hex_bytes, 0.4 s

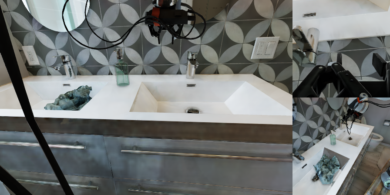R 86 56 684, 10 82 56, -97 -3 22, 56. Camera 272, -2 44 90, 100 4 0

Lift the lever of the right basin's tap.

7A952787C7C27467A65D0
